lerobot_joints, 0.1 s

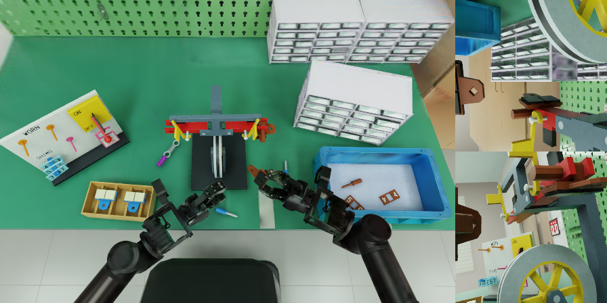R joints 2 -40 13 -94 -137 53 3, 411 -115 229, 42 90 10, -13 17 -98, 70. L joints 12 31 -25 -119 112 18 5, 388 -6 217, 61 -79 -1, -2 -3 100, 89. Camera 138 -19 990, 43 1 -90, 2 -100 0
{"right_j1.pos": 2.4, "right_j2.pos": -39.7, "right_j3.pos": 12.9, "right_j4.pos": -93.6, "right_j5.pos": -137.0, "right_j6.pos": 53.2, "right_j7.pos": 3.4, "right_grip.pos": 66, "left_j1.pos": 11.6, "left_j2.pos": 30.9, "left_j3.pos": -25.5, "left_j4.pos": -118.7, "left_j5.pos": 111.8, "left_j6.pos": 17.8, "left_j7.pos": 4.6, "left_grip.pos": 85}

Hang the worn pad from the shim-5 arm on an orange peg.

{"right_j1.pos": -10.2, "right_j2.pos": -37.4, "right_j3.pos": 19.6, "right_j4.pos": -84.9, "right_j5.pos": -125.2, "right_j6.pos": 63.8, "right_j7.pos": 9.6, "right_grip.pos": 28, "left_j1.pos": 11.5, "left_j2.pos": 30.8, "left_j3.pos": -25.5, "left_j4.pos": -118.5, "left_j5.pos": 111.8, "left_j6.pos": 17.7, "left_j7.pos": 4.7, "left_grip.pos": 85}
